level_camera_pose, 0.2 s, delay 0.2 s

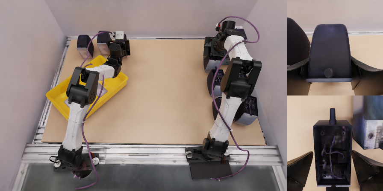R 387 753 660, 5 85 52, 99 0 -10, 85. L -143 757 754, 4 11 99, 100 0 -4, 62. Camera 842, -1 88 47, 100 1 0
R597688415505585552599500490085 L464689439504511599600500496062

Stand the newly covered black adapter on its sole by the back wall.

R597688415505585552599500490083 L463689436501508600600501499088
